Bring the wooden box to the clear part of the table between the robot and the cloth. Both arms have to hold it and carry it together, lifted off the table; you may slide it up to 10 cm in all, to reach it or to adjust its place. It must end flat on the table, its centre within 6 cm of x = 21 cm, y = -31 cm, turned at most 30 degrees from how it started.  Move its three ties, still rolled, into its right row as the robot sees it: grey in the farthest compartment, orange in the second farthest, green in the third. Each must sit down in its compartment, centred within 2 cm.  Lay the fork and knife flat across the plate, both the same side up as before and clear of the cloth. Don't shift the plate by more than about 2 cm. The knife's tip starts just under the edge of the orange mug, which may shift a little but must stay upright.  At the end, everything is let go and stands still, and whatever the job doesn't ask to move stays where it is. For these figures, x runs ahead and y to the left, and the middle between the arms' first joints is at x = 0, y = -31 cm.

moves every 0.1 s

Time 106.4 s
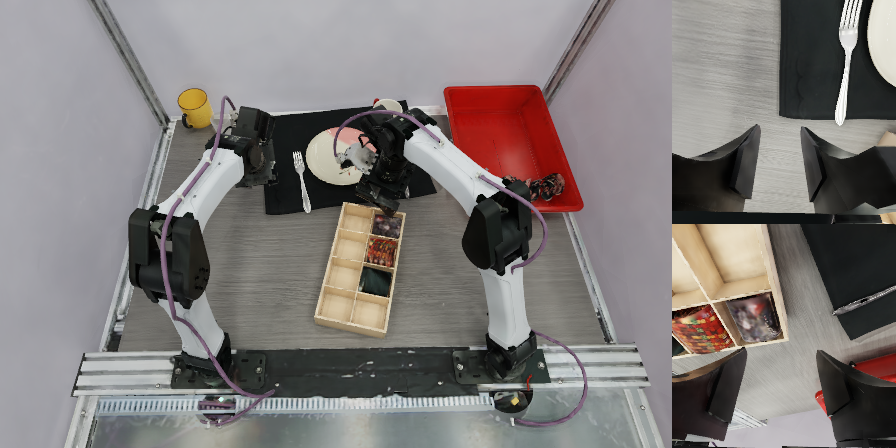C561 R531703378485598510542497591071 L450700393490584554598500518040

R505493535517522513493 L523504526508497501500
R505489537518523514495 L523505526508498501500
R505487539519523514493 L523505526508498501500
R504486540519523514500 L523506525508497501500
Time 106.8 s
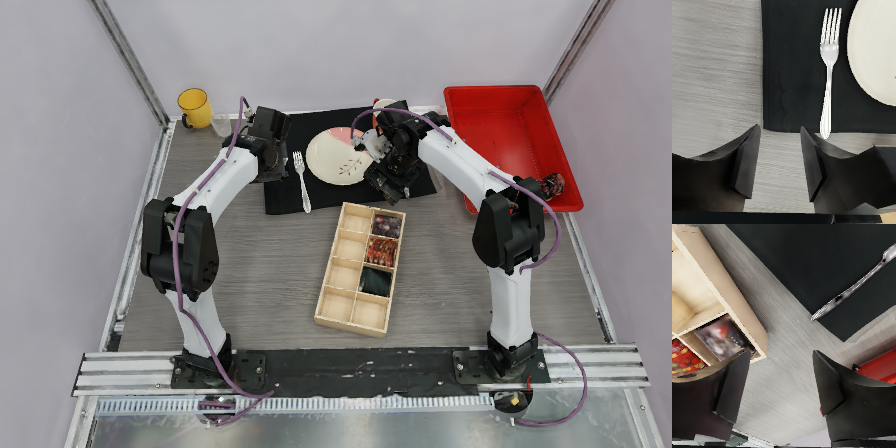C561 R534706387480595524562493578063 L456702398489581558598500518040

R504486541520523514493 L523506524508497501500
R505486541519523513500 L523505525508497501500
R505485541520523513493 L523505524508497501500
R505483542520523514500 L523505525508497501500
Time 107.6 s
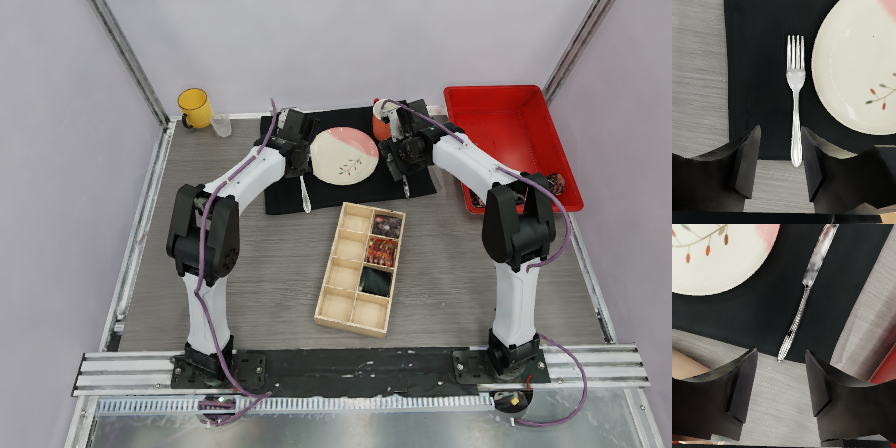C561 R539710408481582555590492542047 L468708408487575565598501519040

R508485543521524513493 L514514517507497500500
R508489541520525513500 L512516514505497500500
R507498536517522511495 L508518510504498500500
R506504531515519509500 L506519507502498500500
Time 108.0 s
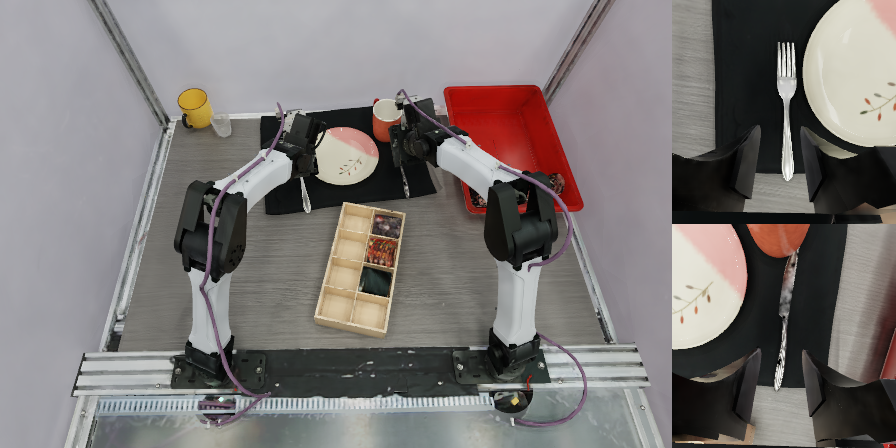C561 R541709418487571569598497521041 L470711411487573567598500519040

R505508524511514507500 L504515506
R504511516508509504500 L503515503
R502508512507506503500 L502516501
R501506509506504502500 L502515500
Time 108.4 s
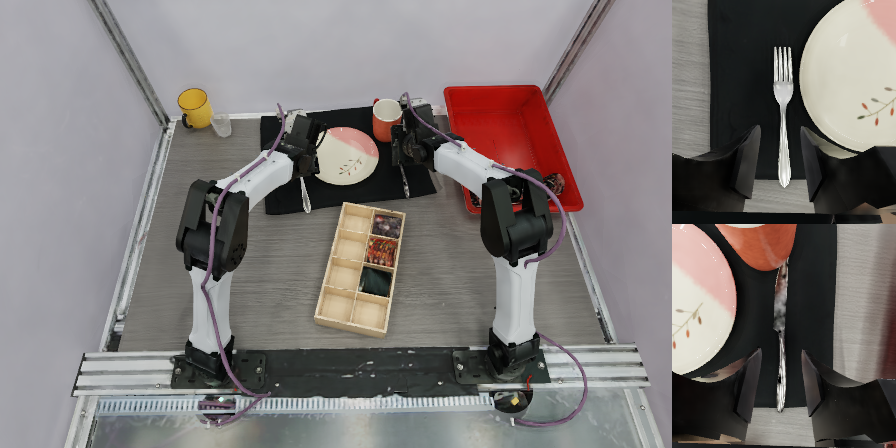C561 R542713422490568573599500513040 L471712412487572569598499520040

R501506507505503501500 L502516499
R502508506505502501500 L501516499
R502509505504502500500 L501516499
R502509505504502500500 L501516499
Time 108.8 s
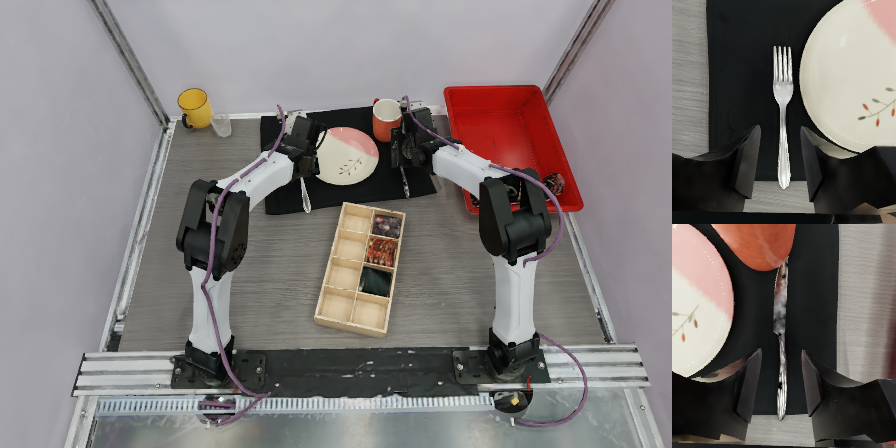C561 R542716422490567574599501512040 L471713412487571569598499520040

R501506505504501500500 L501515499
R502502504504501500500 L501515499
R502500504504501500500 L501514499
R501498504504501500500 L501514499
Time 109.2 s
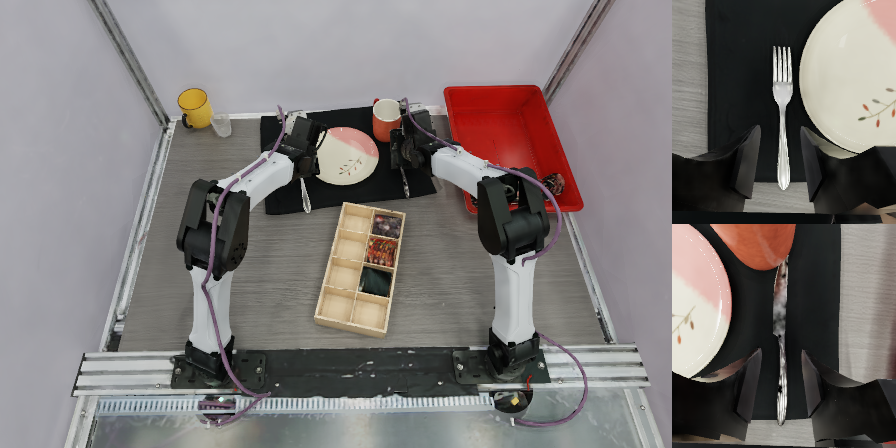C561 R542717423490567574599501512040 L471713412487571569598498520040

R501499503503501500500 L501514498
R501499503503501500500 L501513498
R502499503503501500500 L501513498
R502499503503501500500 L501513498
R502499503503501500500 L501513498
R501499502503501500500 L501513498
R501499502503501500500 L501513499
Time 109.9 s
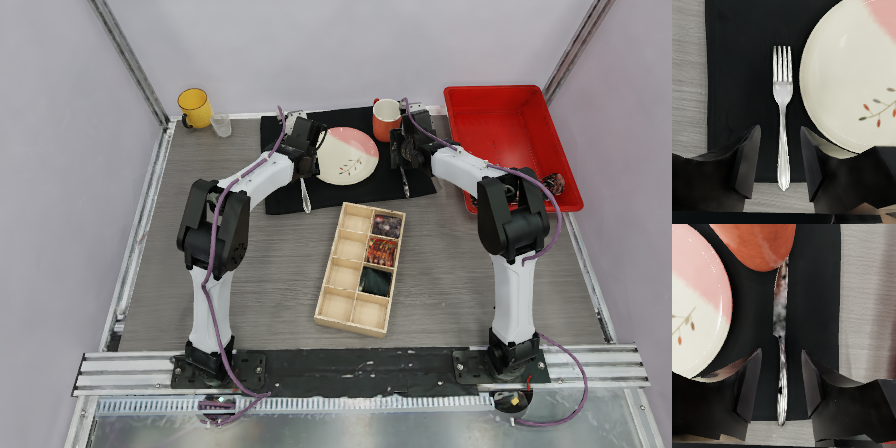C561 R542717423490566574599501512040 L471713412487571569598499520040

R501499502503501500500 L501513499
R502498502 L501512498
R501498502 L501509498
R501498502 L501507499
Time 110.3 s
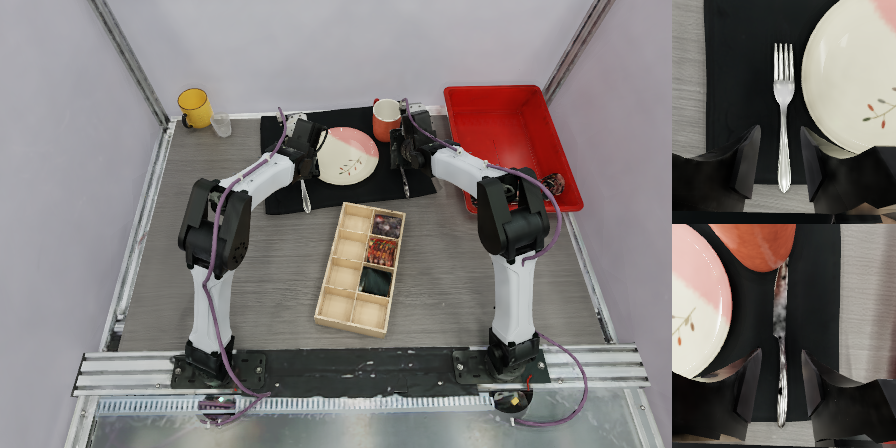C561 R542717423490566574599501512040 L471715412486572568598499520040

R502498502 L502506499
R502498502 L502506499
R502498502 L502506499
R501498502 L502506499
R502498502 L501506499
R502498502 L501506499
R502498502 L500506499
R501498502 L500504500
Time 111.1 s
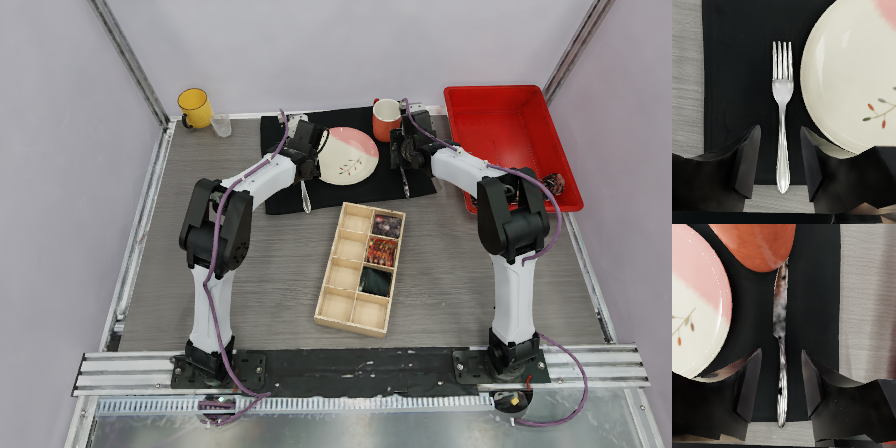C561 R542717423490566574599501512040 L471715412486572568598500521040

R501498501 L500503500
R501499501 L500503500
R502499501 L500503500
R501498501 L500503500
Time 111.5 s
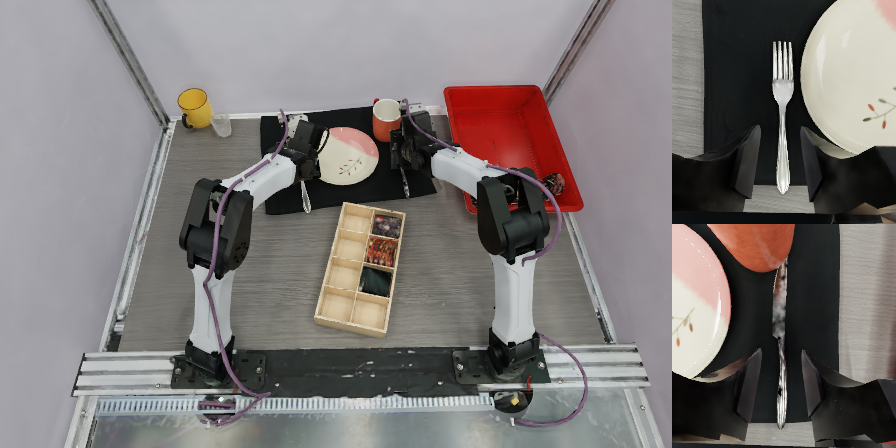C561 R542718423491566575599501512040 L471716412486572568598500521040

R501497501 L500503500
R501498501 L500503500
R501505497502501500494 L501510495500500501496
R499512492502502500494 L503517490
R499512492501501500495 L503516490
R499509496 L503513494
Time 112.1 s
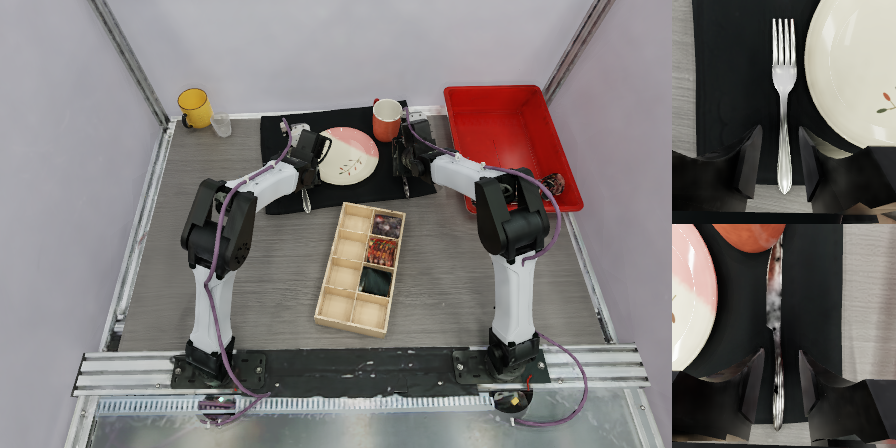C561 R543723420492567573599500511034 L472721409485573567598502520036

R496504501504501501500 L502508500
R496502502504501501500 L500505502503499499500
R497507500 L500509501
R496508501 L500509501
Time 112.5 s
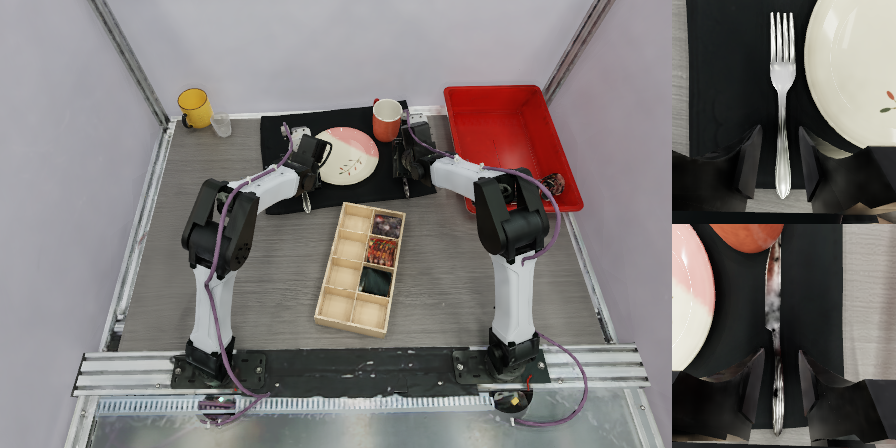C561 R543724421492566575600500510034 L472723409485572568598501521036

R496510500 L501509502
R496508500 L500507501
R496508499 L501506501
R496508499 L500506501
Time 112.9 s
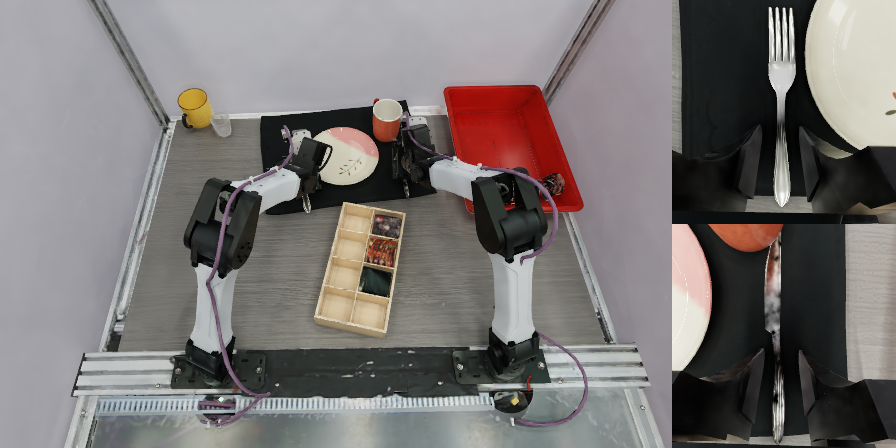C561 R543726421492565576600501510034 L472726409485571568598500521036

R496511498 L500507500
R496513498 L500509500
R496514496 L500508499
R497513494 L499508498
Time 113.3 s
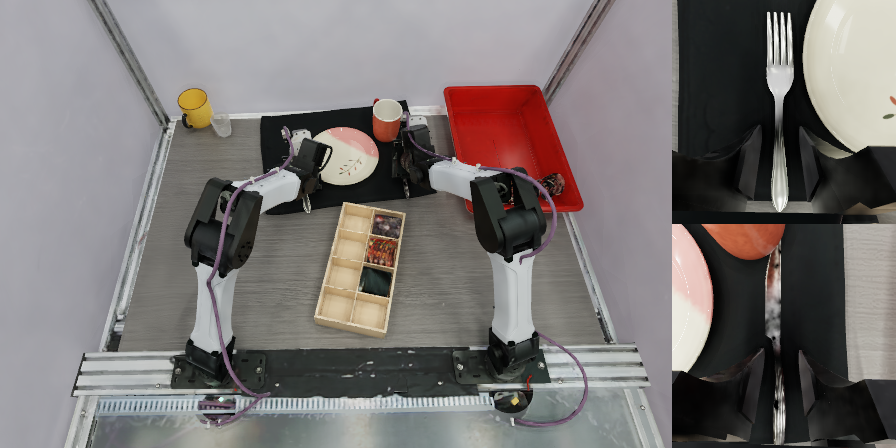C561 R543726423492563578600501509034 L472726410486570570598499521036

R497513493 L499508496
R497514492497499499500 L499508496
R497514492497499499465 L499508496497500501464
R497514492497499499466 L499508495497500501464
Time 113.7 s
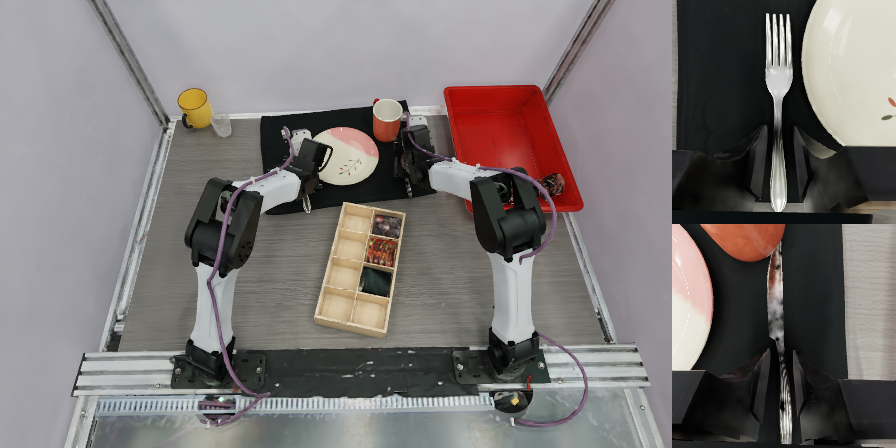C561 R543726423493562578600501509022 L472726410486570570598499521024

R497514491497499499478 L498508495497500501476
R497514491497498499482 L497508495497501501492
R497514491496499499482 L497508495497501501492
R497514491496499499482 L497508495497501501492
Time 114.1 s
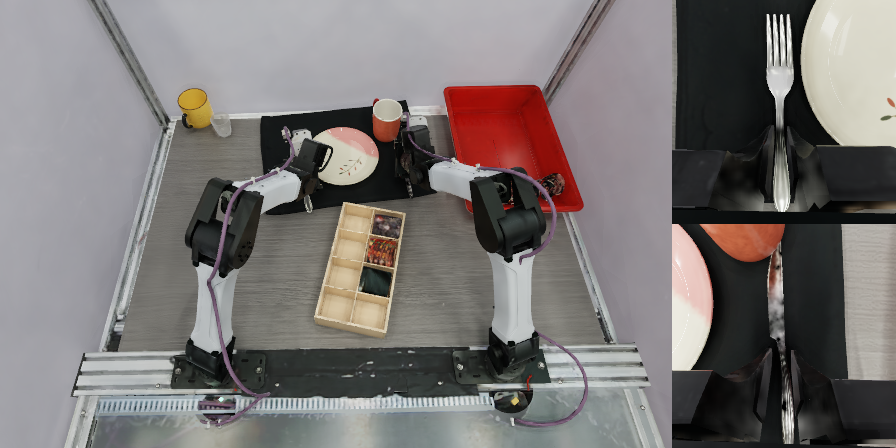C561 R543726423493562578600501509018 L473726410486569571598499521009

R497514491496498499490 L498508495497501501492
R497514491496498499490 L498508495496501501492
R497514491496499499490 L498508494496501501492
R497514491496498499490 L498508495496501501492
R497514491496499499490 L498508494496501501492
R497514491496498499490 L498507494496501501492
R497514491496498499490 L498507494496501501492
R497514491496499499490 L498508494496501501492
R497514491496498499490 L498508494496501501492
R497514491496499499490 L498507494496501501492
R497514491496498499490 L498508494496501501492
R497514491496498499490 L498508494496501501492
R497514491496498499490 L498508494496501501492
R497514491496499499490 L498508494496501501492
R497514491496499499490 L498508494496501501492
R497513491496499499490 L499507494496501501492
R497514491496499499490 L499507494497501501492
R497513491496499499490 L499507494497501501492
R497513491496499499490 L499507494496501501492
R497513491496499499490 L498507494496501501492
R497513491496499499490 L498507494497501501492
R497514491496499499490 L499507494497501501492
R497513491496499499490 L499507494497501501492
R497508490496498499490 L499493494496501501492
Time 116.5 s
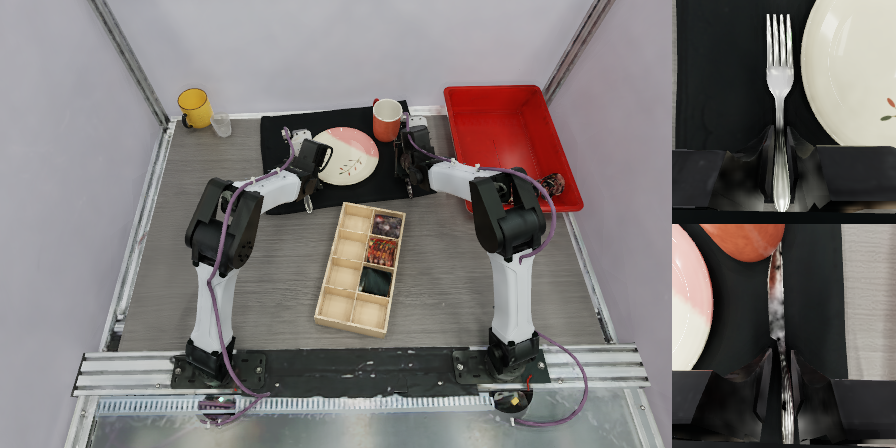C561 R543726423493561579600501508018 L473726410486569571598499521009

R497502489496498500490 L498478495496501501492
R498500484496499500490 L501464497496501501492
R498497480496499499490 L503450500
R498497479496499499490 L505449504
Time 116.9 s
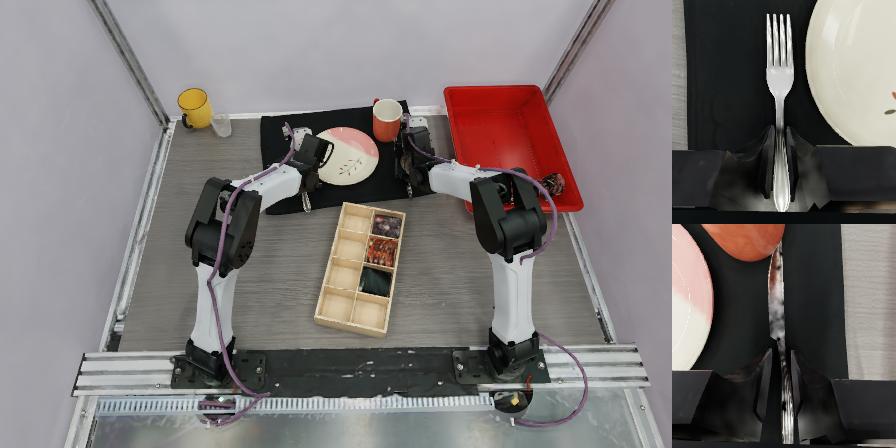C561 R543726422493561579600501508018 L472723409483573566598503521009

R498497475495499499490 L515452518503505498492
R499497473495499499490 L523460527504509497492
R500496471495499499490 L529465533504512497492
R500496470496499499490 L534478536503515498492
